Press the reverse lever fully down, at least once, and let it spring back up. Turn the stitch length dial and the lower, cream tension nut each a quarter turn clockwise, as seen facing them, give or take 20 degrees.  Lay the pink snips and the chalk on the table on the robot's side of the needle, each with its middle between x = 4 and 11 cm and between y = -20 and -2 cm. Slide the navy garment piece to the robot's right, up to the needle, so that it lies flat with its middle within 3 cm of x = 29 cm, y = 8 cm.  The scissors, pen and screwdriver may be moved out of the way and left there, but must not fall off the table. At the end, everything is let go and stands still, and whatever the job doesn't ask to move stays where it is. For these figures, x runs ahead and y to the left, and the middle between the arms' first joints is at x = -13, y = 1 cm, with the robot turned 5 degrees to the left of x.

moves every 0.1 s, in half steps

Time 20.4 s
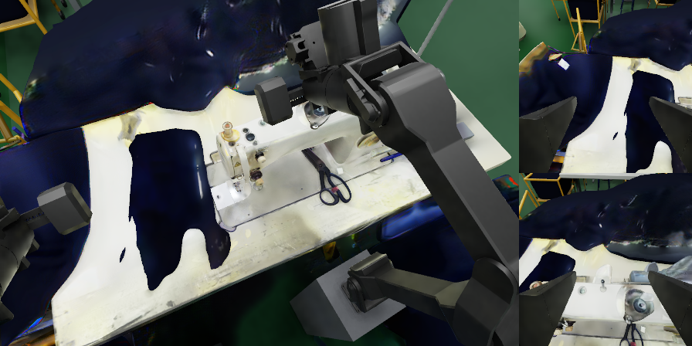C563 R516600350466563569589500545086 L414609294464565567588500547087

R501504488
R503512475
R501524443498496500500
R500534421498494502500
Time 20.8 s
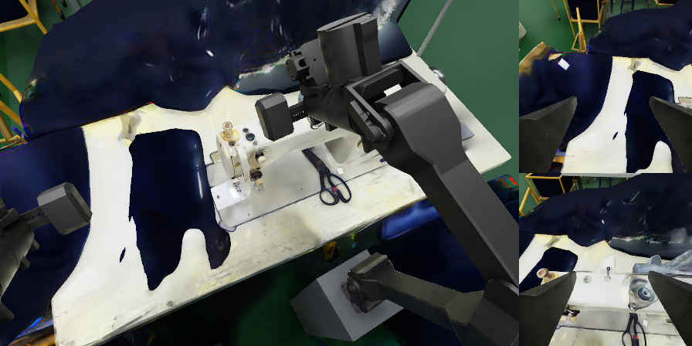C563 R516603342464564569589500546086 L414609294464565567588500547087

R497550410498494504500
R494564404497496506500
R486578417495500511460
R481586430494502513460
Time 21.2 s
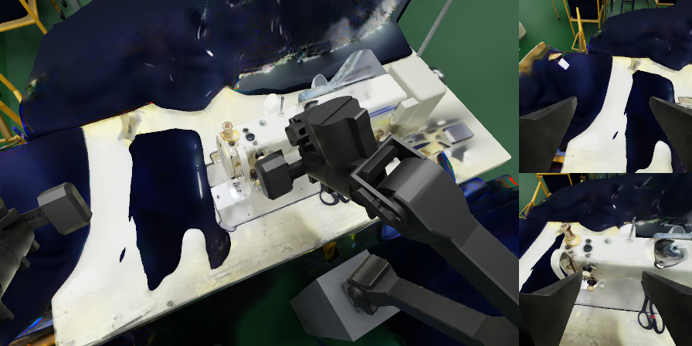C563 R514617324460563566587505548061 L414609294464565567588500547087

R474596449492506517461
R471604459492508519482
R471600473492508519500
R472590483492508517500
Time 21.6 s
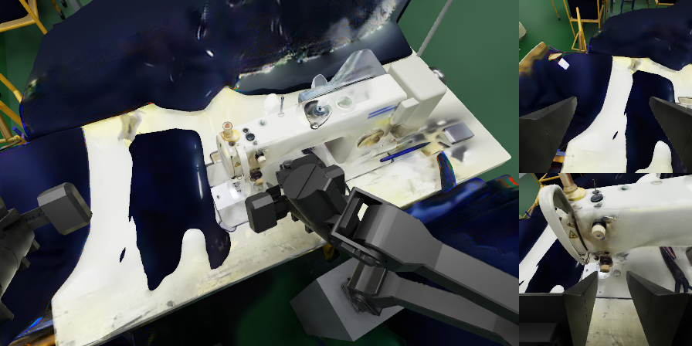C563 R509636317455561565588518543032 L414609294464565567588500547087

R479562492494506513500
R487540494495504507500
R496518498
R500506498
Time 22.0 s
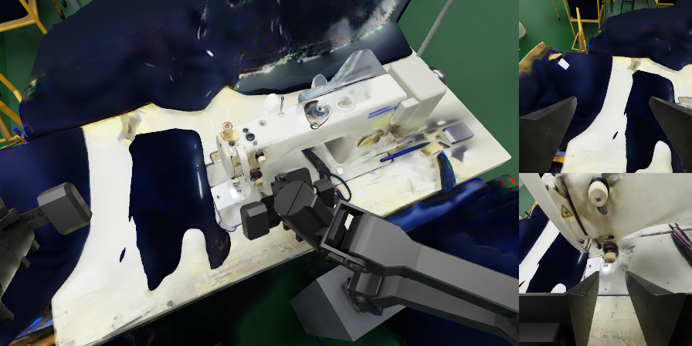C563 R506643316454561565588523541031 L414609294464565567588500547087

hold
hold
hold
hold
R495504509503498492500
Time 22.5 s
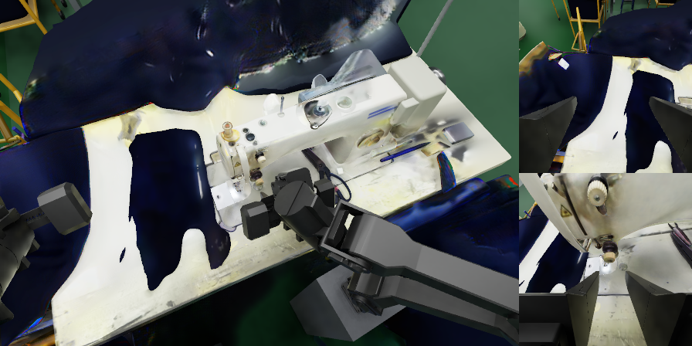C563 R506643316455561565589523541031 L414609294464565567588500547087

R490508515506496481500
R485512524508490469500
R481514528509484461500
R485516526508484463500
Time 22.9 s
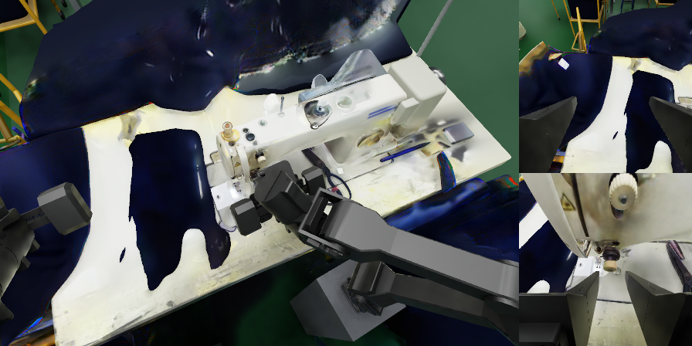C563 R503646320463567565587501549031 L414609294464565567588500547087

R488516520506486469500
R494512513506492479500
R497508506504494485500
R498504504503496494479
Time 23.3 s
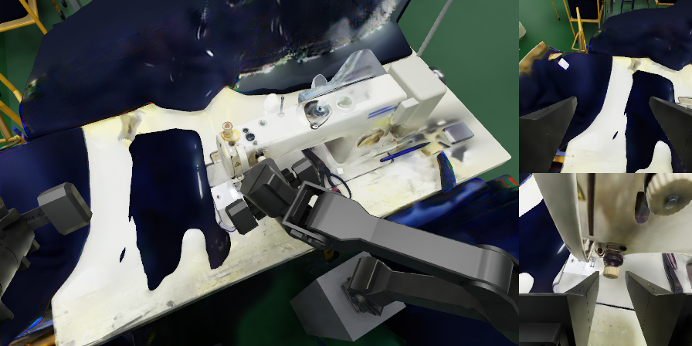C563 R502648323468569565584488553025 L414609294464565567588500547087

R498500502502498498479
R498500498500498500491
R502500502502502500495
R502500500500502500495
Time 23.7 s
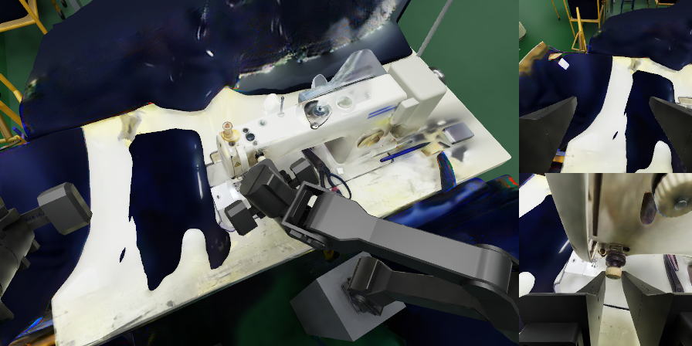C563 R502648322468569565583488554016 L414609294464565567588500547087

R502502500500500498495
R498500502498508514505
R498500504496518531500
R498500502491526545500
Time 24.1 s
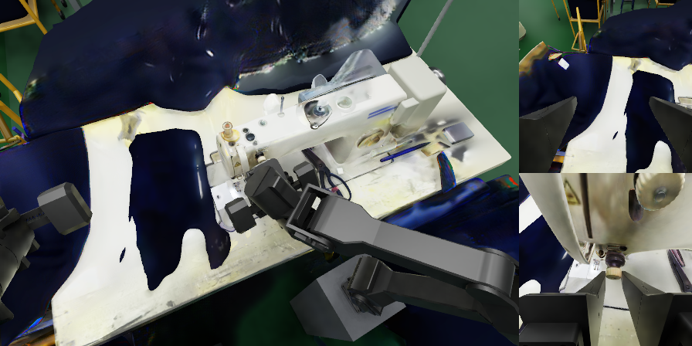C563 R501648323464566566588501548016 L414609294464565567588500547087

R498498502488528550500
R500500502480518555500
R500500502477506557500
R500502500473500562500
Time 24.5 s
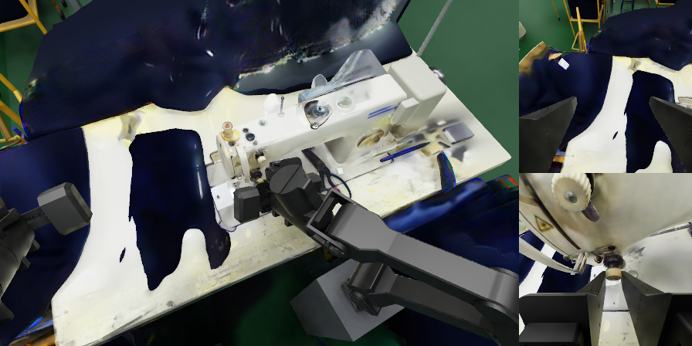C563 R501648323446558562584541536015 L414609294464565567588500547087

R500502500474500564500
R500500500474500566500
R500500500474502566500
R500496500475504563500
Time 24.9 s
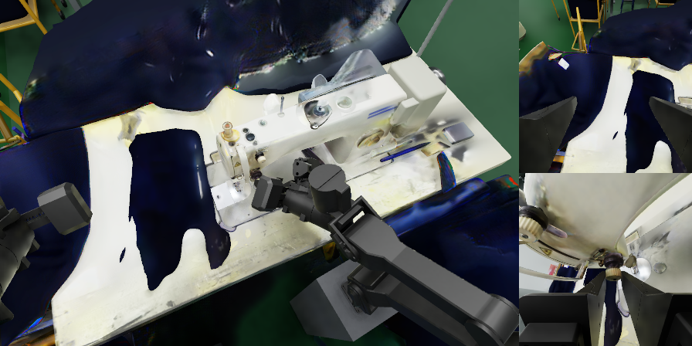C563 R501647323425537554556579523015 L414609294464565567588500547087

R500496500477504561500
R500498500474508554500
R500498498469508546500
R500498500470508536500
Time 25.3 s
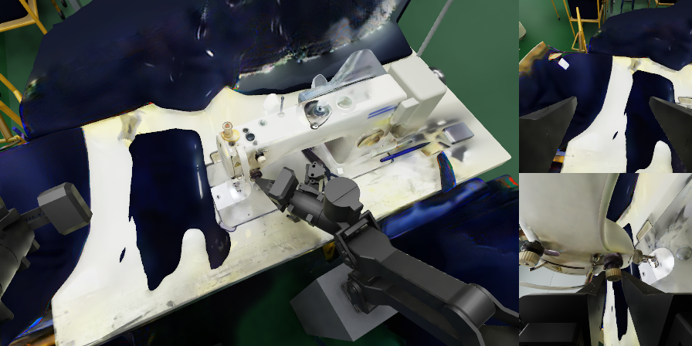C563 R501646323418519554525597504016 L414609294464565567588500547087

R500498498472506532500
R502502500482504516500
R502502500493502505500
R500504498
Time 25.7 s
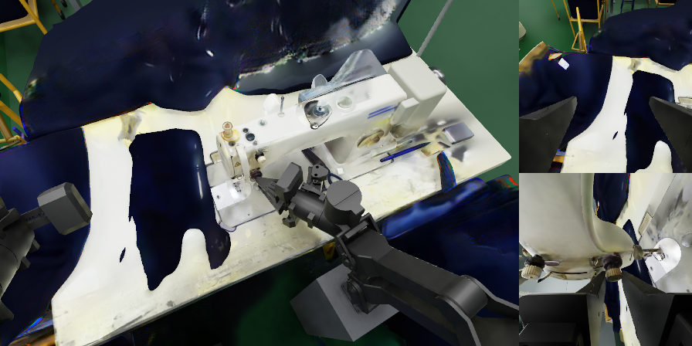C563 R501646323418516554515599493016 L414609294464565567588500547087

hold
hold
hold
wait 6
R500504498500500500517
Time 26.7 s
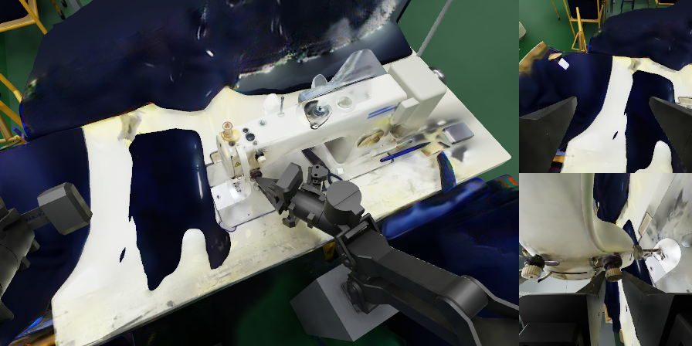C563 R501646323418517555515599493019 L414609294464565567588500547087

R500502500500500500517
R500502500500500500511
R500496500
R498496498
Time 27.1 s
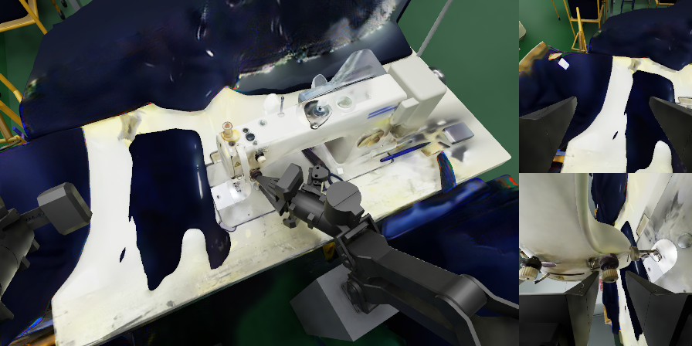C563 R501647323418517555516599493031 L414609294464565567588500547087

hold
hold
R504500498506498487500
R506498497517496474500
R511494495530494452500
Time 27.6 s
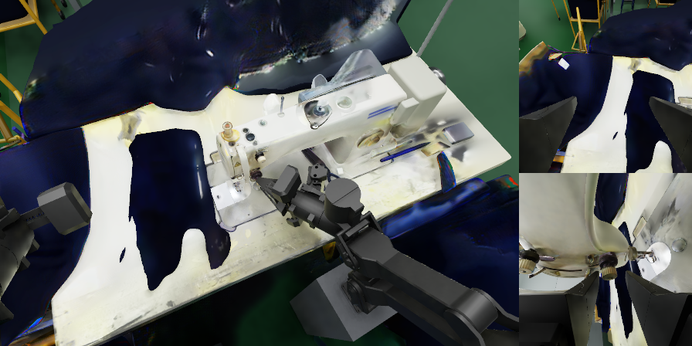C563 R502647322419523554528596501031 L414609294464565567588500547087

R515494490539492439500
R516490486540492429500
R518486484535494427500
R524480485533496425500
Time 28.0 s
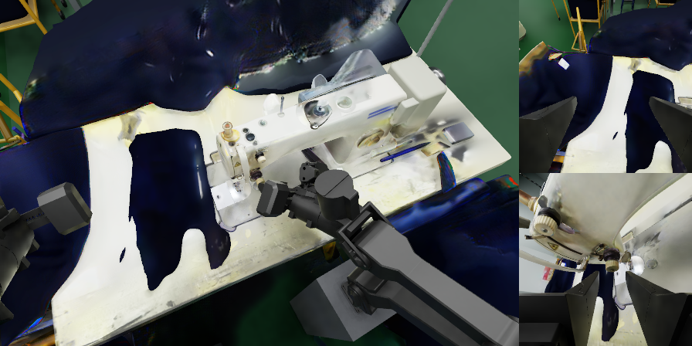C563 R505645319432546558568568526031 L414609294464565567588500547087

R531484486529498424500
R555492503529498424517
R577498521531500424517
R604512540531500424507
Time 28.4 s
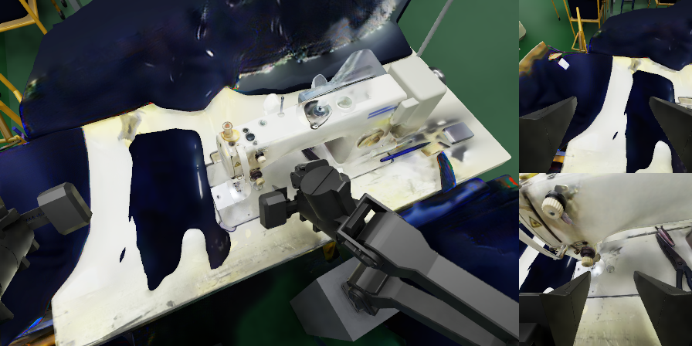C563 R517644321461562568591518537049 L414609294464565567588500547087

R621514554533500423500
R630518561531500424500
R630520559531500424500
R630518559533500423500
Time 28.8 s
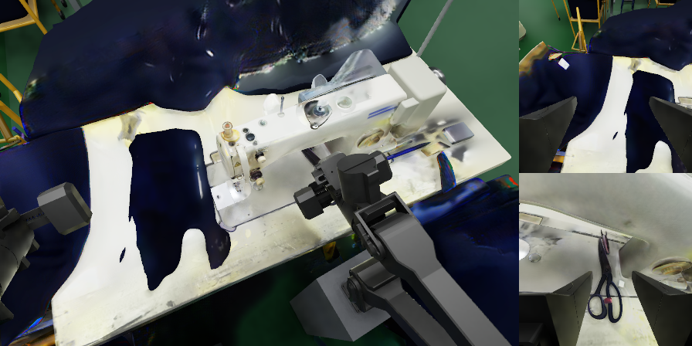C563 R543647333493559581585462535047 L414609294464565567588500547087

R630516561533500423500
R613514553528500432500
R600512546525500443500
R566508532517500462500
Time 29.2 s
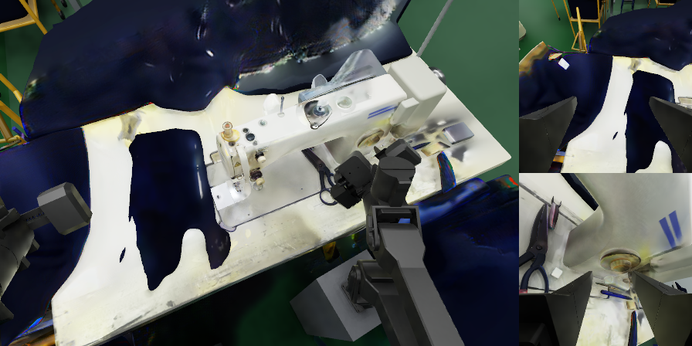C563 R565650343513541590560424526047 L414609294464565567588500547087

R545502519511500474500
R517498510505500489500
R506502503
hold
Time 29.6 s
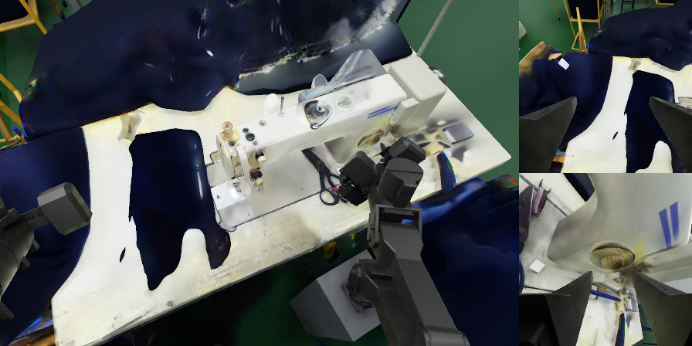C563 R568651344516538591554419524047 L414609294464565567588500547087

hold
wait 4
R501502508506500487500
R502506516511500476500
R505510526516500464500
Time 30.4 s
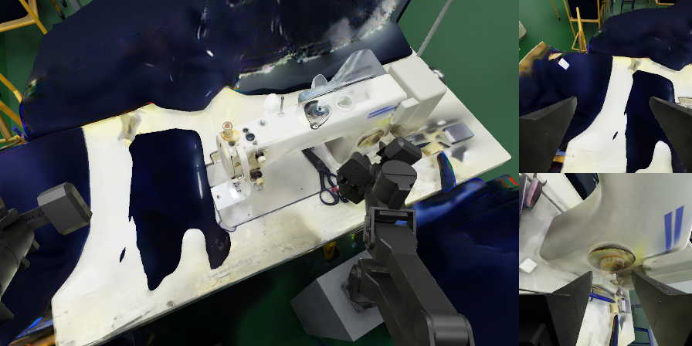C563 R568652347519531593545413520047 L414609294464565567588500547087

R508510533519502455500
R506508530517502460500
R507502525514500470500
R504500520508500483500
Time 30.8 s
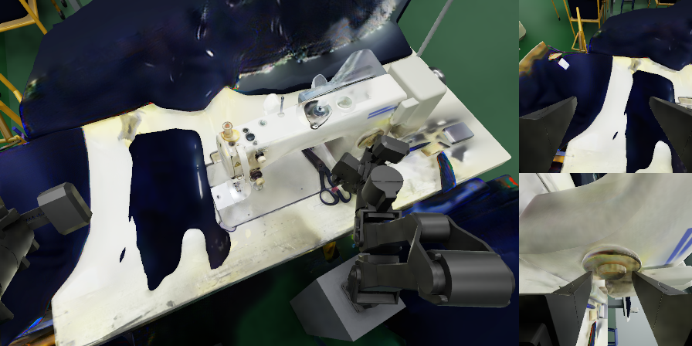C563 R570653352525516596522403510047 L414609294464565567588500547087

R503504512505500487500
R501500506503500494481
R502500502502500498481
R500502500498500500492
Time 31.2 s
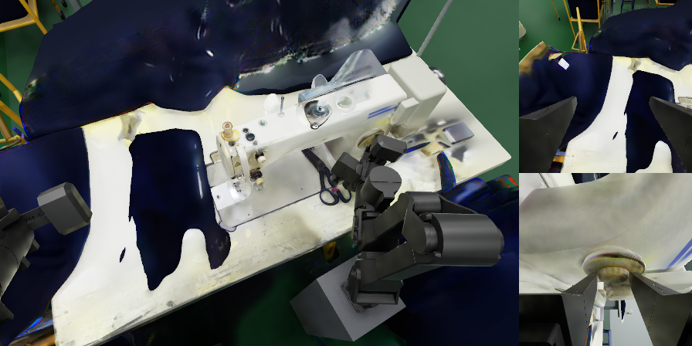C563 R570653354525514596518402510034 L414609294464565567588500547087

R500498500500500500494
R500496500502500500494
R500498500502500500494
R500500500494500515504
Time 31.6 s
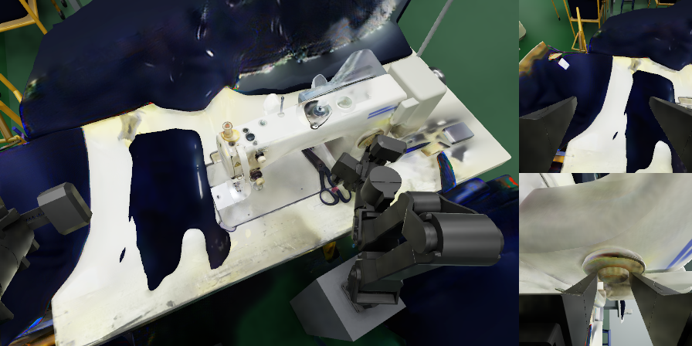C563 R570653353525515596519402510034 L414609294464565567588500547087

R500500500488500530500
R500496500483500544500
R500502500478500551500
R498500500475500559500
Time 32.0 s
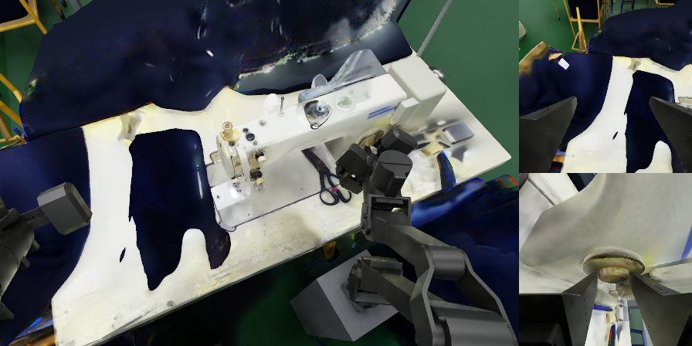C563 R570654353518534592548415522034 L414609294464565567588500547087

R498500500475500563500
R498500498470502568500
R498502498464506569500
R498500498457508564500
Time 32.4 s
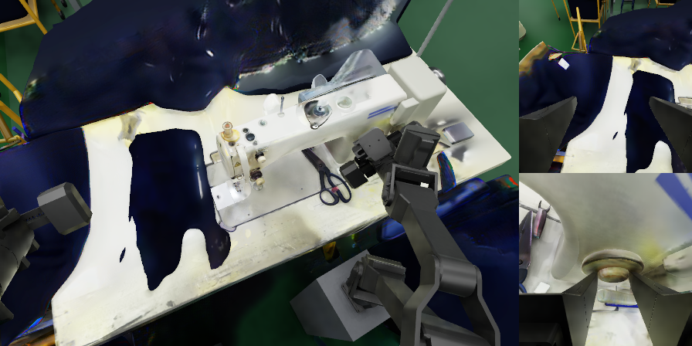C563 R569654353499559581581453535034 L414609294464565567588500547087

R498500498457508560500
R498500498458514555500
R500500496460520551500
R499500494463524543500
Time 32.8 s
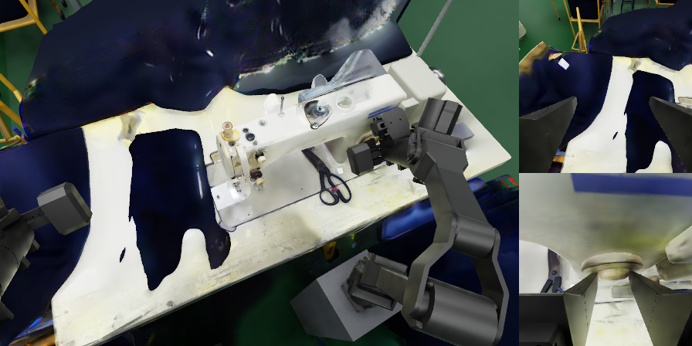C563 R569654352482576562595496532034 L414609294464565567588500547087

R502498496468524536500
R502498498482514518500
R502498500495506505500
hold
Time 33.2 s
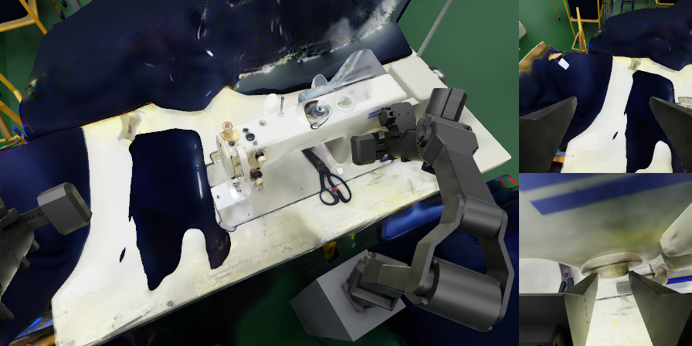C563 R569654352478580555597510524033 L414609294464565567588500547087

hold
hold
hold
R502500500500502500515
R502502500500502500515
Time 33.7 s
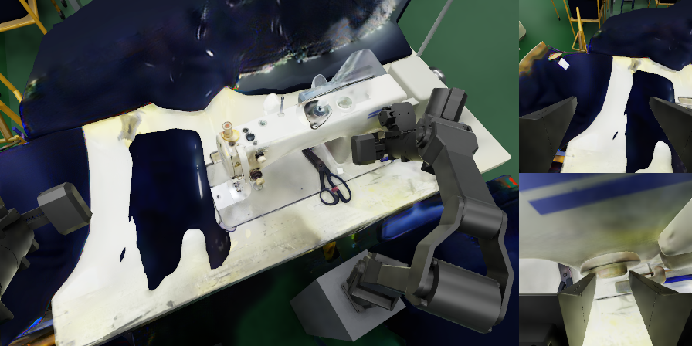C563 R569654352479580556597509523044 L414609294464565567588500547087

R500500500500500502510
hold
hold
hold
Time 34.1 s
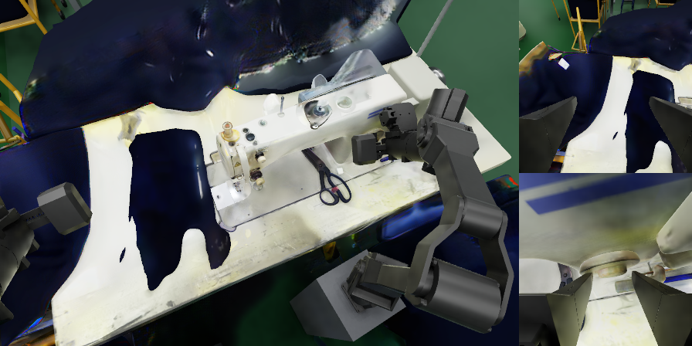C563 R569654351479580556597510522046 L414609294464565567588500547087

hold
R503496494500500498500
R505496487498502496500
R511496474498504496500
R514496466500504496500
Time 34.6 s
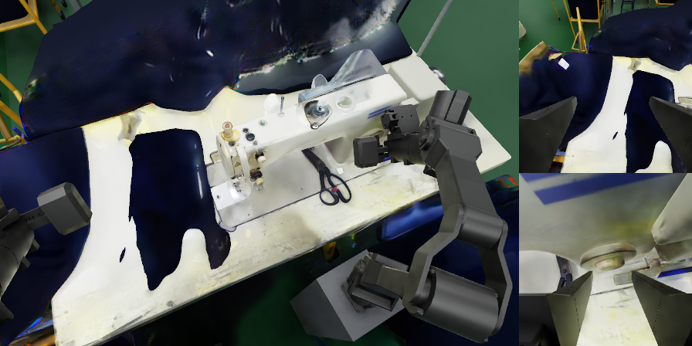C563 R571653348481581555597508521046 L414609294464565567588500547087

R517498478508508497500
R515500492514510500500
R515500504522514501461
R513500510526518499461
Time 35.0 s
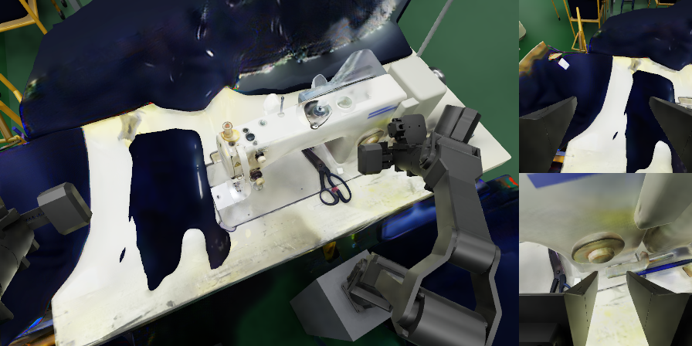C563 R574653347487575565599505514022 L414609294464565567588500547087

R512504513526520497474
R514502512524522497500
R511502509518516498507
R509502507512510499500
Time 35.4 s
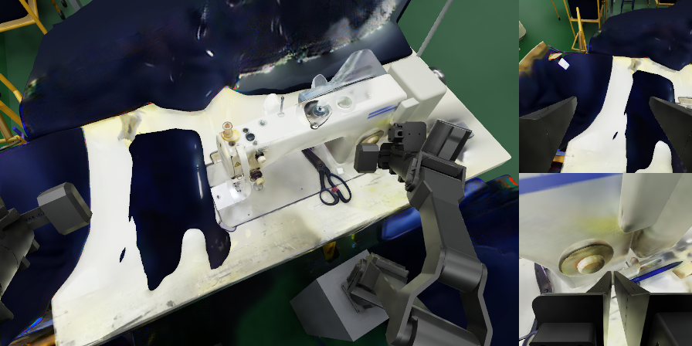C563 R576654349497564577600502502003 L414609294464565567588500547087

R504500503506506499500
hold
hold
hold
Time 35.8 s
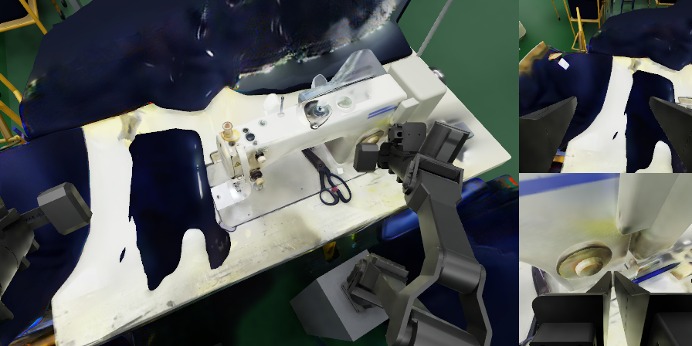C563 R576653350499563578600502500003 L414609294464565567588500547087

R500504498
hold
hold
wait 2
R498508502
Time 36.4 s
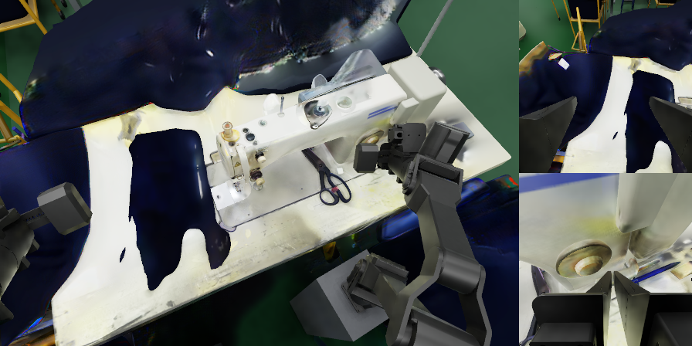C563 R576654350499563578600502500003 L414609294464565567588500547087

R499512506
R498518504
R498522500
R500522500
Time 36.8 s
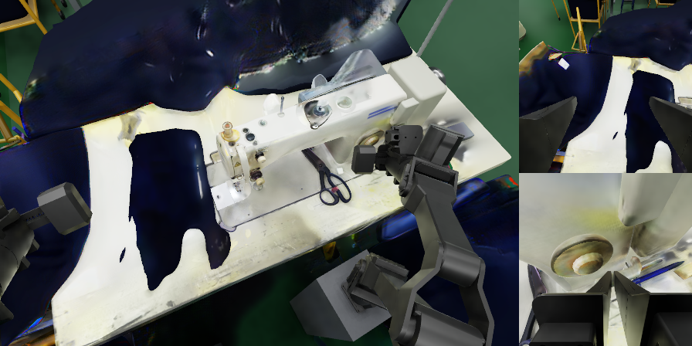C563 R576657350499562578600501501003 L414609294464565567588500547087

R500522500
R500516498
R498516498
R500516498
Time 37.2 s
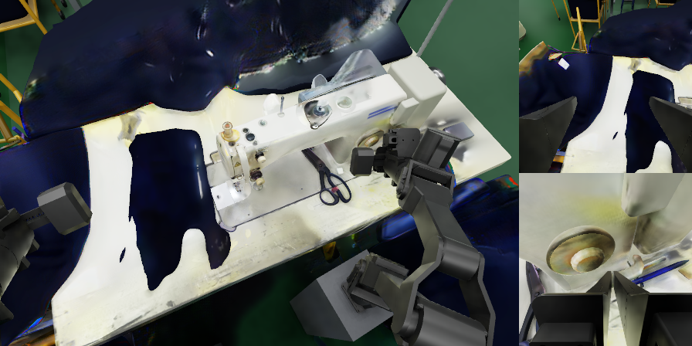C563 R576659351498562578600502501003 L414609294464565567588500547087

R498518498
R500518498
R500518498
R500512498
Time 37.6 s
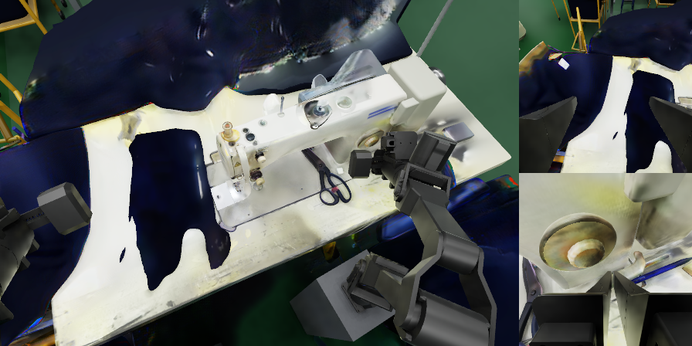C563 R575661351498562578600502501003 L414609294464565567588500547087

R502510498
R500512498
R500510498
R500510498
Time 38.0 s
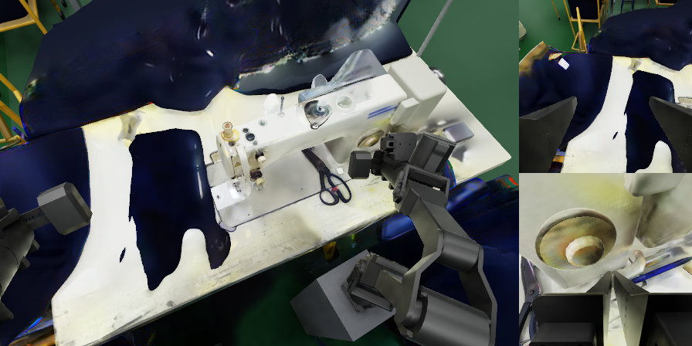C563 R575662351498562579600502501003 L414609294464565567588500547087

R500514498
R500500500500500500500
R500500500
hold
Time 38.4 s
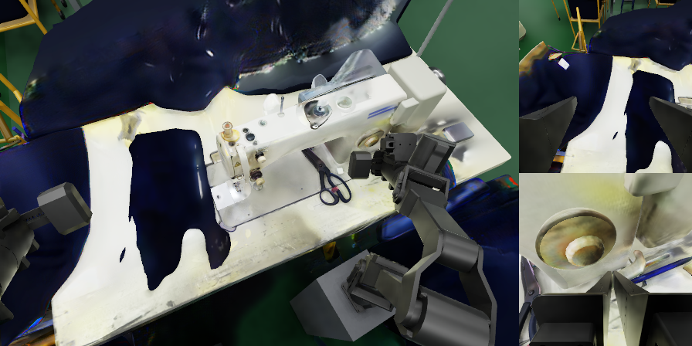C563 R576662351498561579600502501003 L414609294464565567588500547087

R500506498
R500504498
R500506496
R502494498
R502484498496500500500
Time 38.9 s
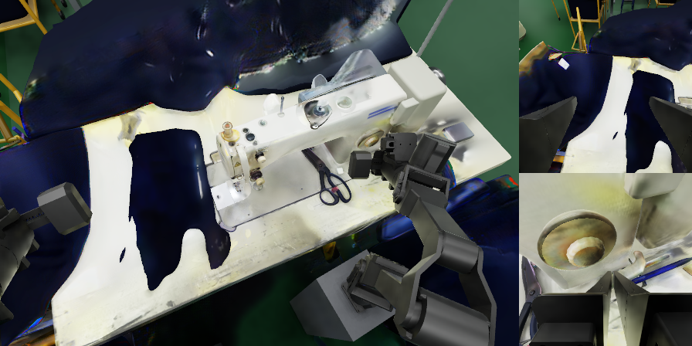C563 R575661350498561579600502501003 L414609294464565567588500547087

R501470490492498499500
R498458484490496499500
R485476462482486498500
R471494447475476497500
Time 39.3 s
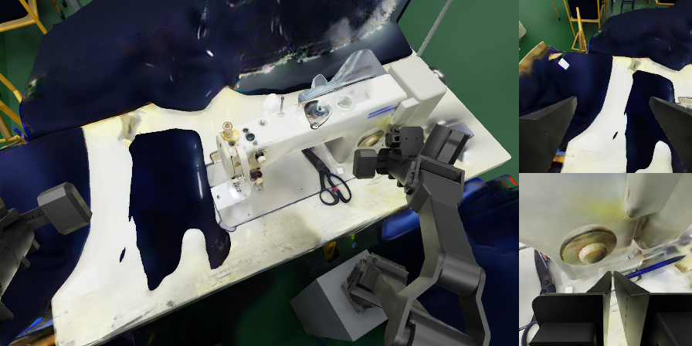C563 R574656345494569572600501507003 L414609294464565567588500547087

R453512445471470493533
R439526449467468492533
R423544451463464490520
R418550454460464487500
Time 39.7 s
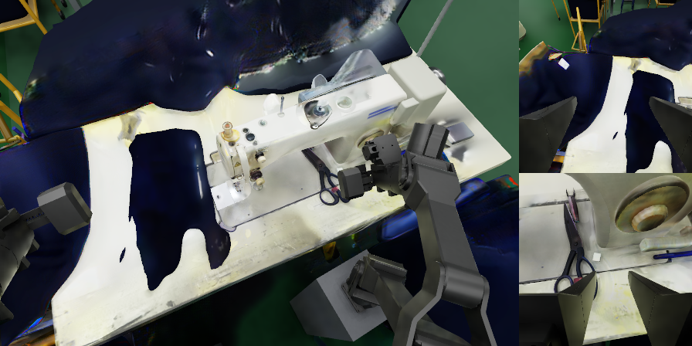C563 R561661335484584551595500531037 L414609294464565567588500547087

R425550461464468488500
R438542467471474489500
R459528477479482494500
R472516485488488497500
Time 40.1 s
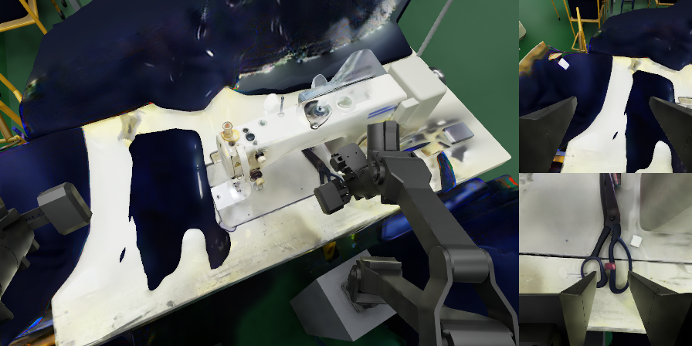C563 R550668329482593532589501546037 L414609294464565567588500547087

R487508494494496499500
R496504498
hold
hold
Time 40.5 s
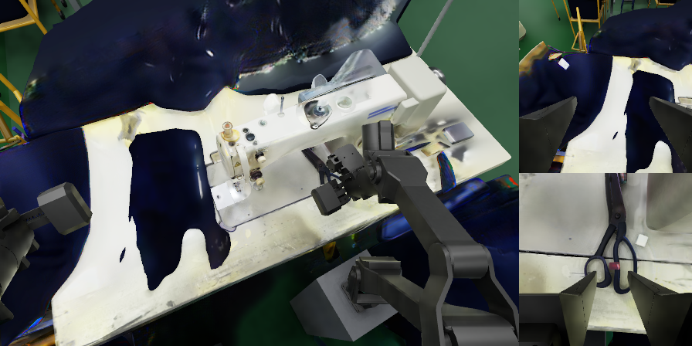C563 R549669328483594530588501547037 L414609294464565567588500547087

hold
R498504500
R500508502
R500508502
R500508504
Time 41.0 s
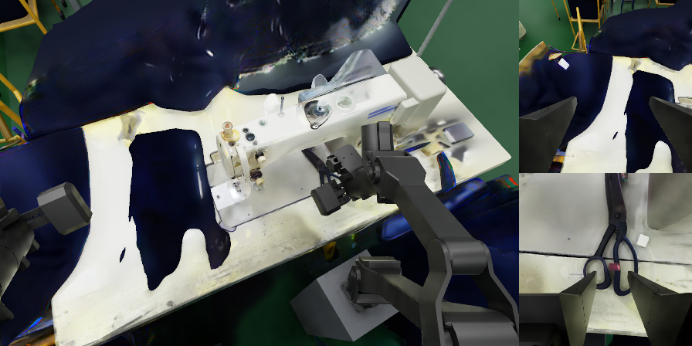C563 R549670329483594530588501547037 L414609294464565567588500547087

R500506504
R500506502500498500500
R500506502
R500510502
